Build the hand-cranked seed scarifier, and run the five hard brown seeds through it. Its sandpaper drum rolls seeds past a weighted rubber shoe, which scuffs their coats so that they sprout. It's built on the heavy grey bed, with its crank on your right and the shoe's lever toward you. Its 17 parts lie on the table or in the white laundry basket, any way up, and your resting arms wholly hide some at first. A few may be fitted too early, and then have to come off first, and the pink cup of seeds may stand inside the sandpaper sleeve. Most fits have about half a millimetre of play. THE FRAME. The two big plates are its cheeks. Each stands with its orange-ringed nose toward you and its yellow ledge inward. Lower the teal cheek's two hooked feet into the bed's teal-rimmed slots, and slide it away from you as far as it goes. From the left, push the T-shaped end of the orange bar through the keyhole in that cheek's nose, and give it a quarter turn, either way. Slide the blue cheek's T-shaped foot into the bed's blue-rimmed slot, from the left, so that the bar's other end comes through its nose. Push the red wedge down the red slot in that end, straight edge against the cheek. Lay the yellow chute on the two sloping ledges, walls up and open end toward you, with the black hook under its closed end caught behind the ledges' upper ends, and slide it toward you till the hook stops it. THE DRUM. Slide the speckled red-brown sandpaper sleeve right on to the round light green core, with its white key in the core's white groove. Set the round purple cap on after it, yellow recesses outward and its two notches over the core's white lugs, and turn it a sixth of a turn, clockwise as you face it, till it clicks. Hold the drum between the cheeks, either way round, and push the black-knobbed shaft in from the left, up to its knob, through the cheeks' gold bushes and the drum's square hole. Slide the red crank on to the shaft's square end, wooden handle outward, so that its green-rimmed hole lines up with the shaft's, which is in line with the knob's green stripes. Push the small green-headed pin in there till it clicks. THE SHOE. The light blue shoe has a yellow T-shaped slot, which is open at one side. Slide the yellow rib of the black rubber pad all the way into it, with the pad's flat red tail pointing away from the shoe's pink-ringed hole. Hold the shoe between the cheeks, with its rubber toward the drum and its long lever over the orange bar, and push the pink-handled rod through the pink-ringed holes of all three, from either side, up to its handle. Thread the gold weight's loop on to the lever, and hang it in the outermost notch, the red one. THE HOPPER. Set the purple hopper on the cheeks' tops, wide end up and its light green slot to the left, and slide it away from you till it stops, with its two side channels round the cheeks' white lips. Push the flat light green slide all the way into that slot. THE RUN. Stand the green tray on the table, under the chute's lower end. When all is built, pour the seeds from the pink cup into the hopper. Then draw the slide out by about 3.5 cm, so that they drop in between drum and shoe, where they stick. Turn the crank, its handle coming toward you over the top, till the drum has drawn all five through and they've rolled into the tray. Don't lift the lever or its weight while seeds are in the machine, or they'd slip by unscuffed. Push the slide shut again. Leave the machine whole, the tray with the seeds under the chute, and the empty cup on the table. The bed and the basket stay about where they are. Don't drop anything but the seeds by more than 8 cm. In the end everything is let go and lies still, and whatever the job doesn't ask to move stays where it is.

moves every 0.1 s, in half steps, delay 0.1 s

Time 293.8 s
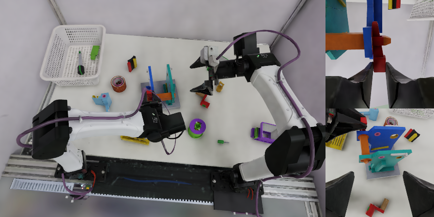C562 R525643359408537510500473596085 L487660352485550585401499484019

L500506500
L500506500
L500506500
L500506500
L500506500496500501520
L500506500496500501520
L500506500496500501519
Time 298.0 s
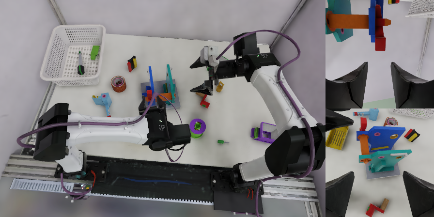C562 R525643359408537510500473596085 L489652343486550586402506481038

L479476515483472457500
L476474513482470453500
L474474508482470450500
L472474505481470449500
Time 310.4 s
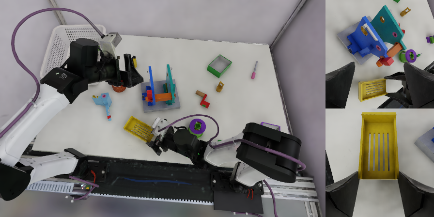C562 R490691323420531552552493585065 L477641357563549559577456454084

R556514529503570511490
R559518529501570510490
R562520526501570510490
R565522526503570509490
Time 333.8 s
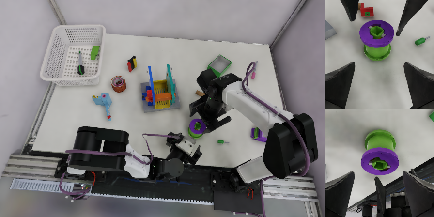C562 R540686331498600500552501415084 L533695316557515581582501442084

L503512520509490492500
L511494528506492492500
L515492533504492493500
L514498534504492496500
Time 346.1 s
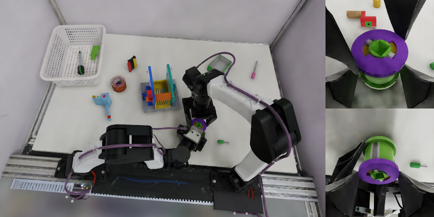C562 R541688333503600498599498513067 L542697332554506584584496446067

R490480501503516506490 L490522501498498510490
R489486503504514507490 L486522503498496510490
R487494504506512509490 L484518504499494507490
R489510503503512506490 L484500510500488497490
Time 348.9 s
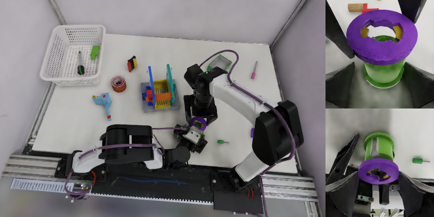C562 R540686333501600500600499505067 L540701331552511585585500447084

R504486504500502500490 L476466447
R508474509500504500490 L481462452
R531452526500514500490 L492444449499500493500
R551430543500524500490 L503424443497502491500
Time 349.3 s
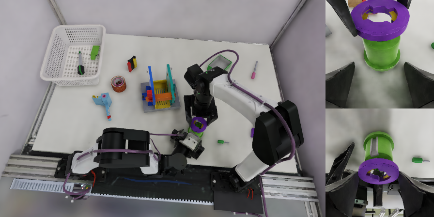C562 R541685333501600499600499504067 L536701324554512583584504445084

R579410552501536501490 L508392422494506489500
R599404546499542499490 L508364405493508484500
R600422528494540497490 L499358411493506482500
R592440516492536497490 L489372424493504484500
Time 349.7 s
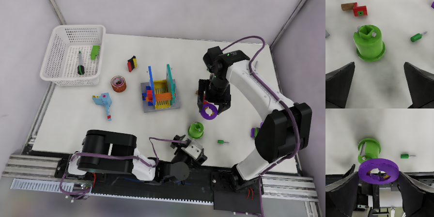C562 R554671343499600503598502481067 L537688311560515578579504438084

R583460508490532498490 L481392438494502489500
R557476503490522498490 L482422462496498490500
R559496512493524499490 L483416466496498490500
R562510520493526499490 L482408467494498489500
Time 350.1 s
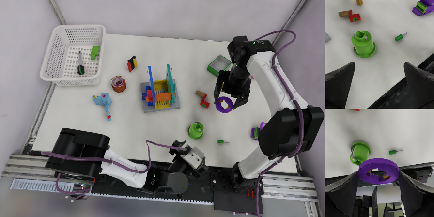C562 R564666345500600501594501467067 L535680303563518575575507435084

R572518528496532499490 L482396464496500487500
R577530533497534500490 L486380474496500487500
R575538536501532499490 L490376484499500490500
R569546536504530499490 L490380496500498497500
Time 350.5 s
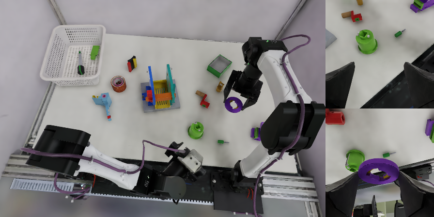C562 R576670347499600498587499451067 L531672299565521573573511432084

R566554533501528499490 L490384518503498506500
R565558526501528499490 L490388541506498517500
R551546523501522499490 L493402544504498516500
R539538517501520499490 L491412556505498520500
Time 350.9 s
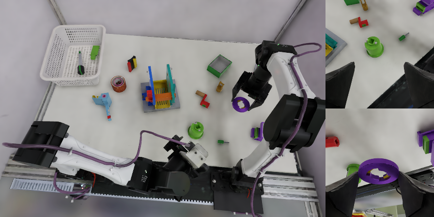C562 R585677350499600498580500441067 L529662304561527575572521434084

R532530516501516499490 L490420561505500526500
R527528513501514499490 L492424555504500521500
R521522507499512499490 L491420565503500520500
R514516506499510499490 L490426566504502521500
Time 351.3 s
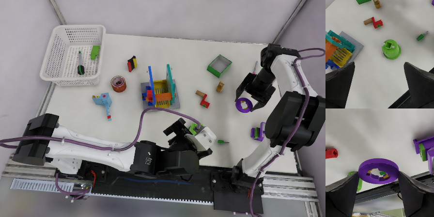C562 R589680351499600499578500437067 L527657314554536576568534435084

R508512506499508499490 L490430566504502521500
R507510504499506499490 L487434572503502523500
R507510504497506500490 L487440572500502523500
R506510503497506500490 L485444573498502524500
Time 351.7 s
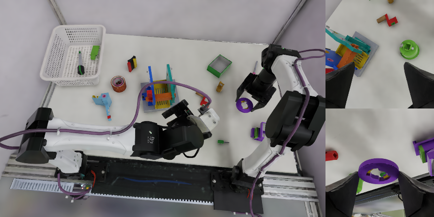C562 R589680352499600500577500437067 L523653327546546576562545436084

R507510501497506500490 L480446576498502524500
R506504503 L475446575497504523500
L472448575497504523500
L483450554498504513500
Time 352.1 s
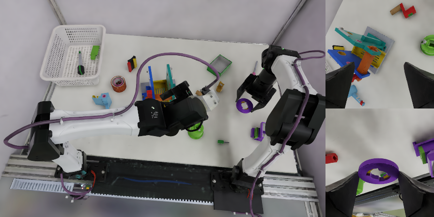C562 R590681352499600498576500435067 L517651340535557574554553434084

L481450552498504510500
L477452554497506511500
L470448569496504513500
L477448559500502506500
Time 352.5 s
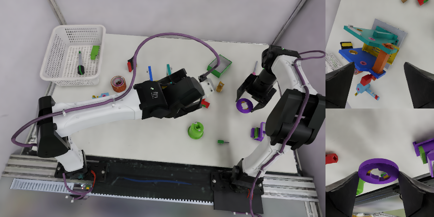C562 R590682352499600498575500434067 L512649349528565571547555431084

L473452552497504506500
L467456549496506507500
L460452562494506508500
L468454553499504504500
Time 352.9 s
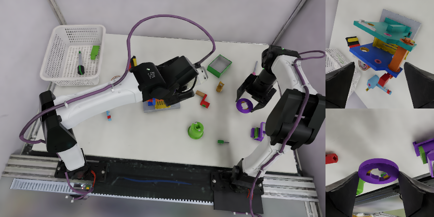C562 R590682352499600498575500434067 L504649358521572566542555427084

L466458548497506506500
L464460544494508506500
L453458555490508507500
L461458549496504504500
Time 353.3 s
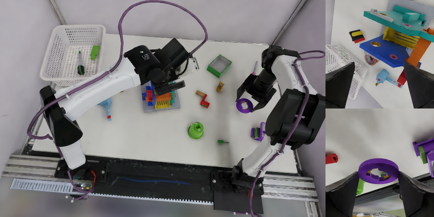C562 R590682352499600498575499434067 L495648366514579560536552423084

L457464542494506503500
L456470535491510503500
L446470542489512503500
L456466541496508501500
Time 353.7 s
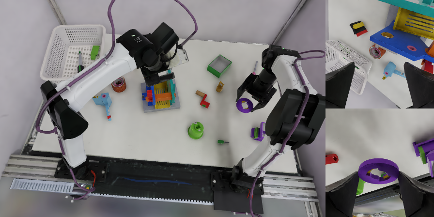C562 R590681352499600499575500434067 L486648372509586551532546417084

L452472536494510500500
L454476531492514500500
L443478536487514498500
L454474536494510497500
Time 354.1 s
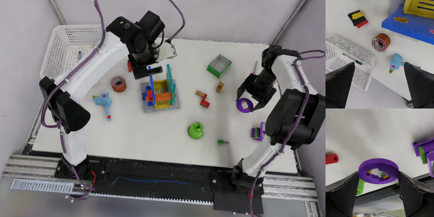C562 R590681352499600499575500434067 L475649377506591542529538412084

L454484531492512497500
L456494524490518496500
L450498529486520494500
L457494528493516493500
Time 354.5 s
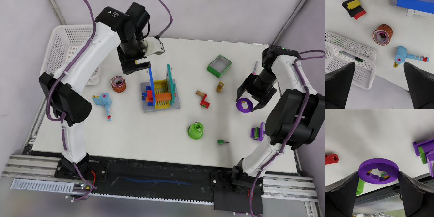C562 R590681352499600499575500434067 L464653380506595530525527407084

L464504529493518490500
L473516524492524489500
L467530527489528489500
L474528525492522491500
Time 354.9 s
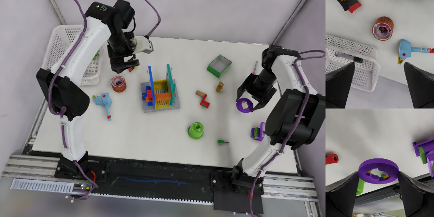C562 R590681352499600499575500434067 L455657384510597520520518404084

L477542522490524490500
L487548518493528487500
L484560518490530484500
L488544525497524486500
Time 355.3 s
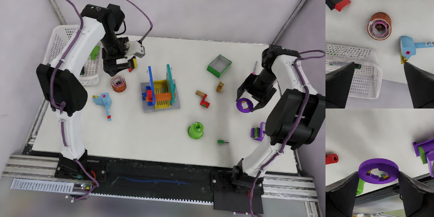C562 R590681352499600499575500434067 L449666383513599506512505401084

L493546530503524483500
L497550525504524482500
L496554521503526480500
L498530527509520483500
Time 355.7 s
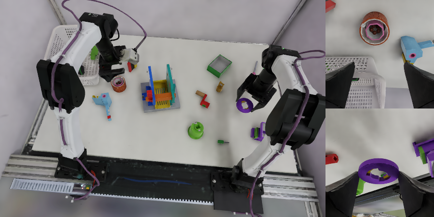C562 R590681352499600499575500434067 L444677384519598497503497400084

L508526528513516485500
L518524524513512487500
L521526521511510489500
L520516526513508490500
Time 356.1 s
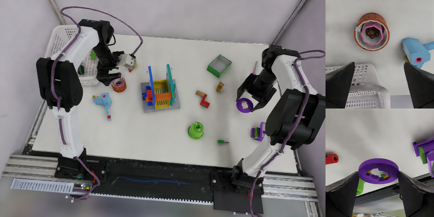C562 R590681352499600499575500434067 L443684384522597494498494400084

L517510528513506490500
L517510526514504492500
L518508521513504493500
L520508520513504493500
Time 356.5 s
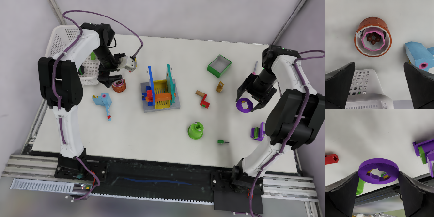C562 R590681352499600499575500434067 L443688384524597494496495400084

L522500523513504493500
L524502521513504493500
L522498520511502494500
L522496517511502494500
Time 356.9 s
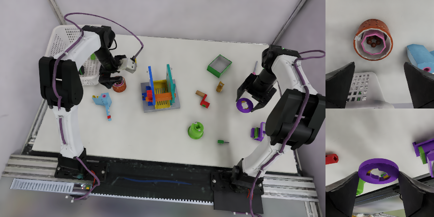C562 R590681352499600499575500434067 L443689385524597495496495400084

L521492519511502494500
L521490519511502494500
L520490517511502494500
L521488516511502494500
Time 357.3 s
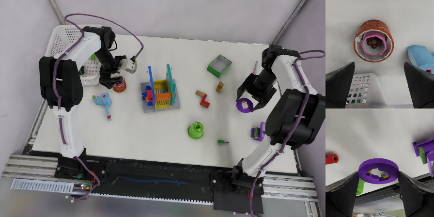C562 R590681352499600499575500434067 L444690385525597496496496400084

L517488514510502496500
L513488510507502496500
L508488506506500497500
L504488504
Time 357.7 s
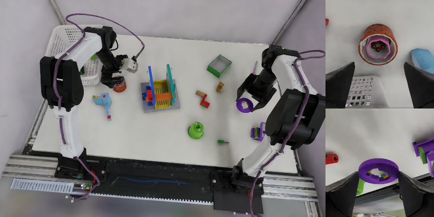C562 R590681352499600499575500434067 L446690387526596498495499400084

L500488503
L500488500
L499488499
L499490499
